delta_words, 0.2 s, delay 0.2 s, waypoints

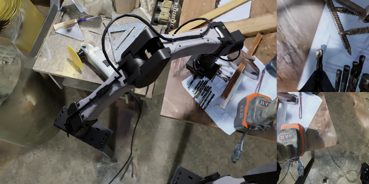R 480 499 139, 19 90 40, 89 2 -46, 94. L 221 778 378, -4 100 0, 81 3 -59, 6. Camera 801, 0 93 37, 100 0 0

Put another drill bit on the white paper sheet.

R right 0 L right 9 up 3 away 3 tipright 2 close 6
